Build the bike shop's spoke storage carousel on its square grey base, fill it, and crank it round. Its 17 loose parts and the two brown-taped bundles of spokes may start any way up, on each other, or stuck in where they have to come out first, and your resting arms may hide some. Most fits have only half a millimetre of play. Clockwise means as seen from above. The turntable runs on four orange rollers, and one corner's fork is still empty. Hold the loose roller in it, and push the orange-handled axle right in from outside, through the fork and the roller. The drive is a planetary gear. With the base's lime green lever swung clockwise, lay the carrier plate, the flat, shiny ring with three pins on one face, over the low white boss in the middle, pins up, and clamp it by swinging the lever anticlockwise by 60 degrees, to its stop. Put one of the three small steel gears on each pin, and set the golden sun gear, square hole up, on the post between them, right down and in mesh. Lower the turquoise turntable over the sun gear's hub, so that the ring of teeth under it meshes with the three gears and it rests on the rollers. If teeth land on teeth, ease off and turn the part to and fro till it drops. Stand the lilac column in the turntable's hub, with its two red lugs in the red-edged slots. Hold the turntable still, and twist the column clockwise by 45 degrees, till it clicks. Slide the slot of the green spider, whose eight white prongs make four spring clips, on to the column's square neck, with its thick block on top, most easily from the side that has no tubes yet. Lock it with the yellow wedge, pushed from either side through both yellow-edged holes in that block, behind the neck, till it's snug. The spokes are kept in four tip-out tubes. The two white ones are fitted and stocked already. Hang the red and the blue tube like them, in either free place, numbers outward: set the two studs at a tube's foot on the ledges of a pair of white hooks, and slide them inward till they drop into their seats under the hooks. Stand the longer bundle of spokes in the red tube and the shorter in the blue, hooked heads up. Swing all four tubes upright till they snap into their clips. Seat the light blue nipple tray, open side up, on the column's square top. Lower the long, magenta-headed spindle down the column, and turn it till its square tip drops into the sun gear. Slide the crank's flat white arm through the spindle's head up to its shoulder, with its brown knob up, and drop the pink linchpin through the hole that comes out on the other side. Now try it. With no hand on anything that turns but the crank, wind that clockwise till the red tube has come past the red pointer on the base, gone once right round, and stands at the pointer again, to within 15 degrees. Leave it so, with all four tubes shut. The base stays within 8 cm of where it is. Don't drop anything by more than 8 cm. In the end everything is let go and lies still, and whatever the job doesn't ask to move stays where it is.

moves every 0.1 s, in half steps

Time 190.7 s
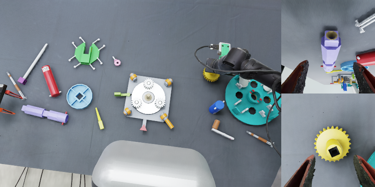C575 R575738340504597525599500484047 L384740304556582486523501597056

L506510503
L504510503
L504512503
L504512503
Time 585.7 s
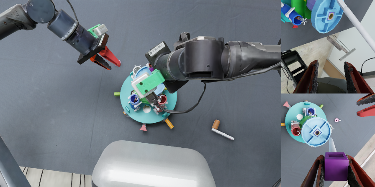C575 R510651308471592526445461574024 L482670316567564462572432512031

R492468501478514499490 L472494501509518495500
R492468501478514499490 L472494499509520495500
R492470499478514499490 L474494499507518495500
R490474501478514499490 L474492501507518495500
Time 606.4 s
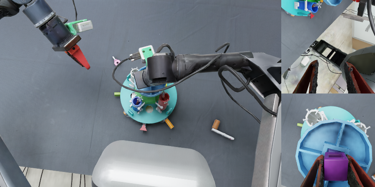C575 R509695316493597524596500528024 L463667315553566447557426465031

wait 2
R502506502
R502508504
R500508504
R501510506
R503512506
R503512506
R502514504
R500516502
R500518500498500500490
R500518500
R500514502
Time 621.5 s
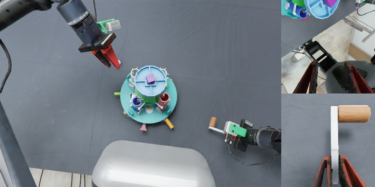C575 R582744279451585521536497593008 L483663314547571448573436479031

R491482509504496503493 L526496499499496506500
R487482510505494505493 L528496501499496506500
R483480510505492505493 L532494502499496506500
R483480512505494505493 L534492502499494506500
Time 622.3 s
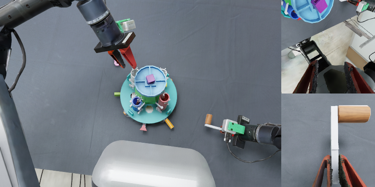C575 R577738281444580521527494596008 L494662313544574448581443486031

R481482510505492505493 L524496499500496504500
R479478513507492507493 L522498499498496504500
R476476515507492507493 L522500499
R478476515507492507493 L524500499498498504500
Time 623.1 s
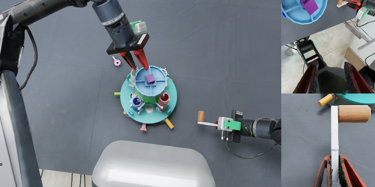C575 R569731285436574519515488598008 L501662311541575448584447490031

R478476517507492505493 L504502502
R478476515507492505493 L502502502
R476476515507490507493 L502504500
R478478515505490507493 L502504500
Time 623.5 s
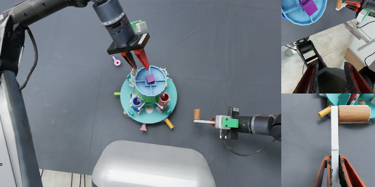C575 R564727287431570517508484598008 L502662312542575448584446491031

R478476517505492507493 L502504500
R478476517507492507493
R478476515507492507493
R478476515507492505493
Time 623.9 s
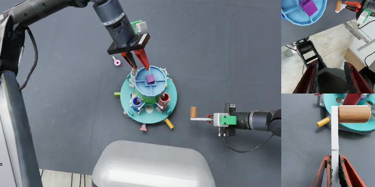C575 R560723289427567515503481598008 L502662312542575449584446491031

R476476515507490505493
R476476515507490507493
R478478515507490507493
R478478515507492505493
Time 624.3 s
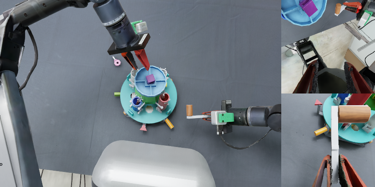C575 R556719291423563513497477597008 L502662312542575449584447491031

R478476517505492505493
R476476515507490507493
R476476515507490507493
R477478513505492507493
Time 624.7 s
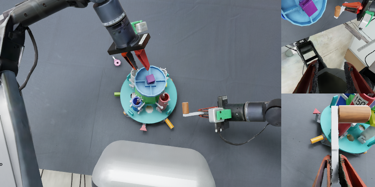C575 R552716293420560510492473596008 L502662312542575449584447491031

R478476515505492505493
R478478515507490505493
R476476515507490507493
R477478513505490507493
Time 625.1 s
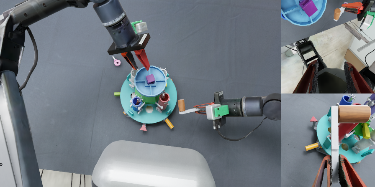C575 R547711295417555507487468594008 L502662312542575449584447491031

R477478513505490505493
R477478513507490505493
R475476513507490505493
R477476513505492505493
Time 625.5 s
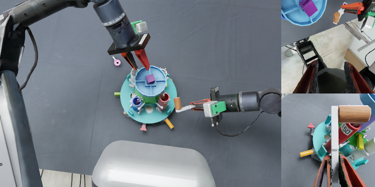C575 R544708297415552504483464592008 L502662312542575449584447491031

R477476513505490505493
R477478511507490505493
R475478513507490507493
R475476513505490507493
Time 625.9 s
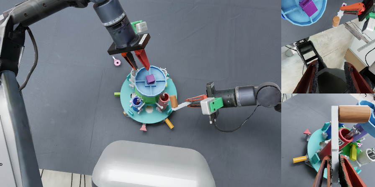C575 R539703299412548500478459588008 L502662312542575449584447491031

R477476513505490505493
R477476511507490505493
R477476511507490505493
R477478513505490505493
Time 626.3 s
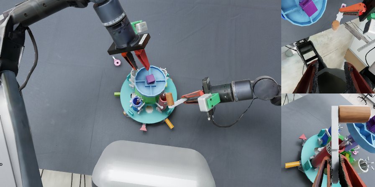C575 R536700301411545496474455585008 L502662312542575449584447491031

R475478513505490507493
R475478513505490507493
R475478511505490505493
R477476511505490505493
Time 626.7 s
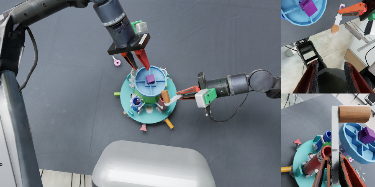C575 R531696303409541491470450581008 L502662312542575449584447491031

R475474511507490505493
R477476513507490505493
R477476511505490505493
R475478511505490505493
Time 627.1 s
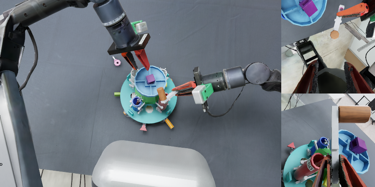C575 R527692305408538487466446577008 L502662312542575449584447491031

R475476511507490507493
R475476511505490507493
R477476511505490505493
R475478511505490505493
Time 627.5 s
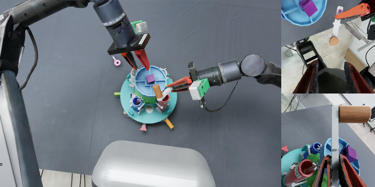C575 R523688307408535483464442573008 L502662312542575449584447491031

R475476511507490505493
R475476511507490505493
R475476511505490505493
R475476511505490507493
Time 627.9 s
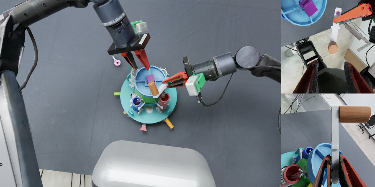C575 R519684309408532477462437567008 L502662312542575449584447491031

R477476511505490507493
R479478509505490505493
R481480508504492503493
R481482508504492503493
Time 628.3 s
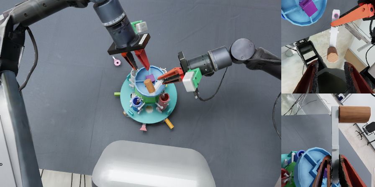C575 R515681311408529473460433563008 L502662312542575449584447491031

R483484508504494503493
R487486506502496504493
R488486503502494504493
R491486505502494502493
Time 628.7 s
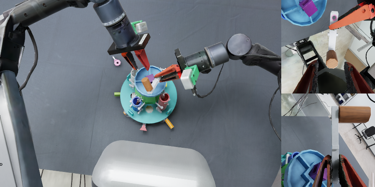C575 R513679312409528470459431560008 L502662312542575449584447491031

R489486505502496502493
R488488503502496504493
R490490503
R493490505500496502493
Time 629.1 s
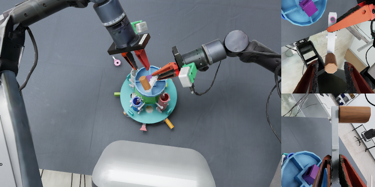C575 R511677313409527469459429558008 L502662312542575449584447491032

R494490503
R493490505502498502493
R492490503
R494490503502496502493
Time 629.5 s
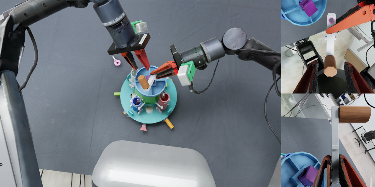C575 R510676313409527467459428556008 L502662312542575449584447491032

R494490503
R493490505500498502493
R492490503500496504493
R494490503
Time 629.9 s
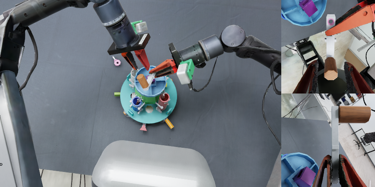C575 R509675314410526466459427555008 L502662312542575449584447491032

R492490503502498502493
R494490503
R496492502
R498494502
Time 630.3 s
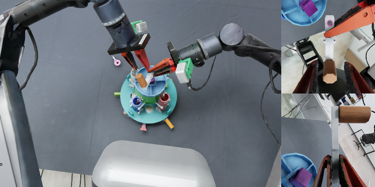C575 R508674314410526465459427554008 L502662312542575449584447491032

R500496500
R500496500
R500496500
R500496500
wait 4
L503506496
L507514491
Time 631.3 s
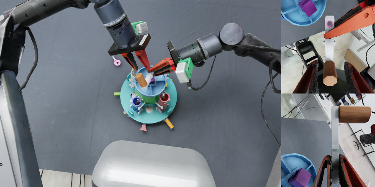C575 R508674315410525465459427554008 L503663311542575449584447491032

L507518489498498502500
L507516491
L505514493
L503512494
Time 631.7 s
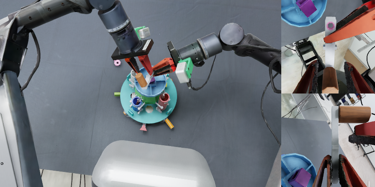C575 R508674315410525465459427554008 L504666309542575449585447492032

L503512494
L502510496498498500500
L502508498
L502506498
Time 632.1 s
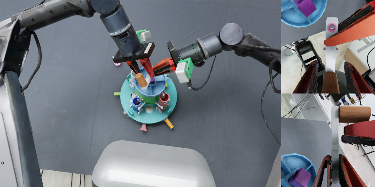C575 R508674315410525465459427554008 L505667308542575448585447492032

L502506496
L502508496
L502508498
L502508498
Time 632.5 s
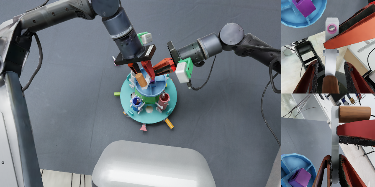C575 R508674314410525465459427554008 L506669307542575448585447492032

L502506498
L502508496
L502508496
L502508496
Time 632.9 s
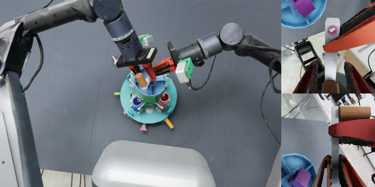C575 R508674315410525465459427554008 L507670306542575448585447492032

L502506498
hold
hold
hold
hold
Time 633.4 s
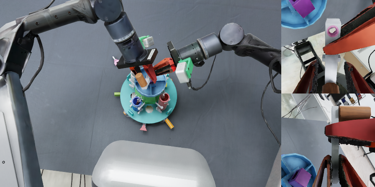C575 R508674314410525465459427554008 L507671306542575448585447493032

L498500502500500500468
L498500502500500500468
L498500500500500500481
L500500502500500498487
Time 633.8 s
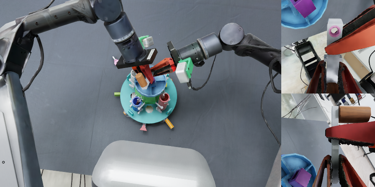C575 R508674314410525465459427554008 L507671306541575448585448492014

L500500502500500498487
L500500502500498500487
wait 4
R500500500500498500515
R500500500500498500515
R500500500500500500511
hold
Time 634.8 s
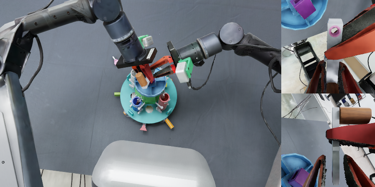C575 R508674315410525465458427553021 L507671306542574448585447493014

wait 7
R506498501
R511496505
R515496506
R517496508
R519496508
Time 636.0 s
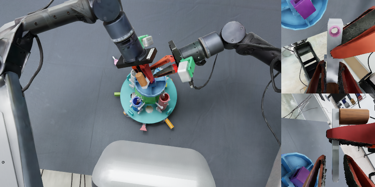C575 R509673315410525464458427553021 L507671306542574448585447493014

R517496508
R515496508
R513496508
R513496506
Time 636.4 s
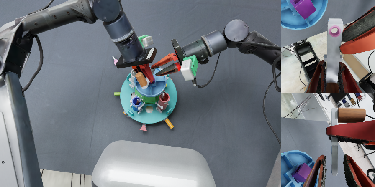C575 R511673316410525464458427553021 L507671306542574448585447493014

R513498506
R515498506
R513498506
R513496506
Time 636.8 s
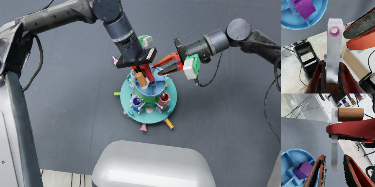C575 R513672316410525464458427553021 L507671306542574448585447493014

R513496505
R513496505
R513498506
R513498506
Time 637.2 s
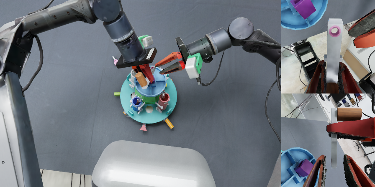C575 R514672317410525464458427553021 L507671306542574448585447493014

R513498505
R509498505
R507498505
R504498503
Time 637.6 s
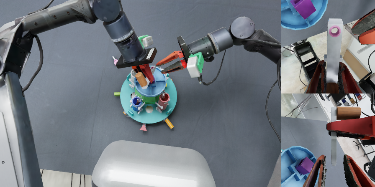C575 R515672317410525465458427553021 L507671306542574448585447493014

R504498502
R504500502
hold
hold
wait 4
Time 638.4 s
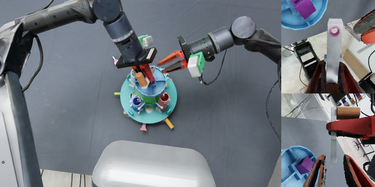C575 R515672318410525465458426553021 L507671306542574448585447493014

R510506501500500500520 L503500496502498502490
R520514502500500500520 L507500491505496505490
R527518505500500500512 L508500487505496505490
R527522505 L511496489507496505490
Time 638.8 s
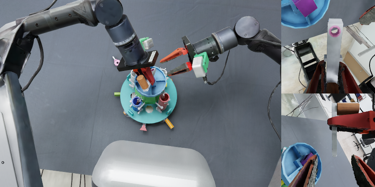C575 R518673318410526464458426552041 L507672305541577450587450494014

R525522505 L511496491507494505490
R527522503 L511496491507494505490
R527522503 L511498489507496505490
R520518502 L509498491507498505490
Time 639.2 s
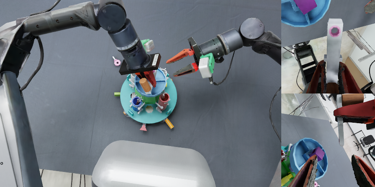C575 R523676319410525464458426553041 L509672303539580455589454497014

R519518504 L509498491507498505490
R523520503 L511498489507496505490
R525522503 L512498486507496505490
R527524503 L512498486507496505490
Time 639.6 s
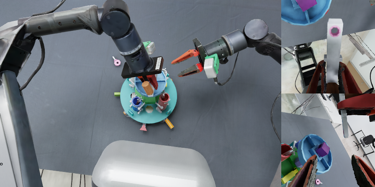C575 R528679319410525464458426553041 L510672301537584460591459498014

R527524503 L513498488507496505490
R527524505 L513498488507496505490
R527524505 L513498488507496505490
R519520504 L511498489504498503490
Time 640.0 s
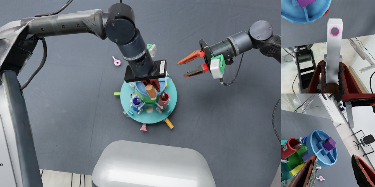C575 R533682320410525464459426553041 L512672299535587464593463501014

R518520502 L511506489507496507490
R522522501 L511512489509490511490
R527524503 L512514484512492513490
R523522503 L512512486511494511490
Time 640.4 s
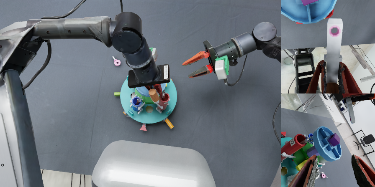C575 R537685321410525464459426553041 L513675298530591472595470506014

R512516501 L511518489512492513490
R504510500 L507524491512490515490
R500506498 L507528489512492515490
R500506500 L507522491509496511490
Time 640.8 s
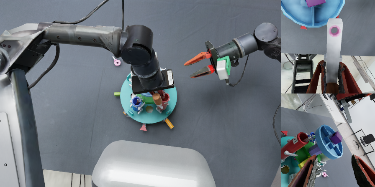C575 R538686321410525465459426553041 L514679297523596482597478511014

R500506500 L507524491509494511490
R500506498 L505528491510490513490
R500504498 L505530487510492513490
L507526489509494511490
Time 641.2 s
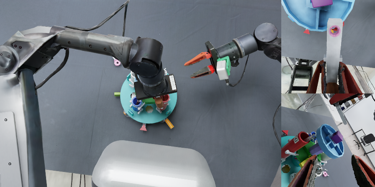C575 R538686321410525465458426553041 L515683297516598490597485518014

L505522491507496511490
L505522491507496511490
L505520491507494509490
L507518491507496507490
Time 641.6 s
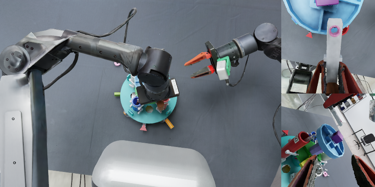C575 R538686321410525465458426553041 L515687296510599496597491523014

L505516493505498507490
L503516492505498507490
L503512494503498506490
L503512496502498504490
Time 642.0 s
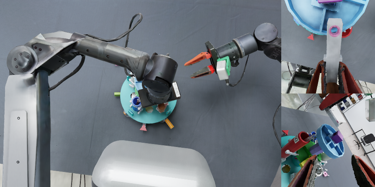C575 R538686321410525465458426553041 L515689295506600499597494524014

L504512498502498504490
L502512498503498506490
L502510498502498504490
L504508500502498504490
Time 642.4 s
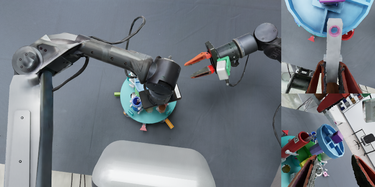C575 R538686321410525465458426553041 L515691296503600501596497527014

L502508500502498504490
L504510500502498504490
L502510500504498503490
L502510500502498504490
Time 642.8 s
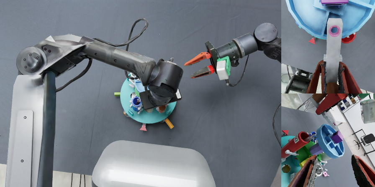C575 R538686321410525465458426553041 L515693296500600504596499529014

L502506500
L502506500
L500504504
L499504508
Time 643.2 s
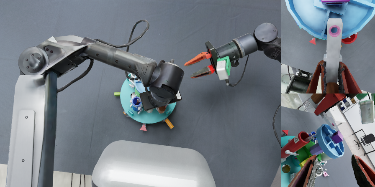C575 R538686321410525465458426553041 L515694296500600504596499528014

L499504508
L499502506
hold
L500500504
L500500504
L500500504
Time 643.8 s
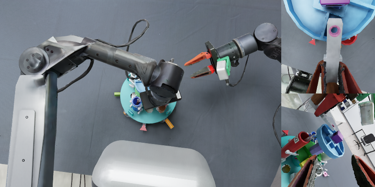C575 R538686321410525465458426553041 L515694296500600504596499529014

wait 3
L498502504500498500490
L499504506
L499504506
L499504506498496500490
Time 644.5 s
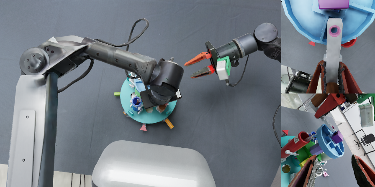C575 R538686321410525465458426553041 L515695297499600504596499529014

L497506506
L497504504
L498502504
L498500504
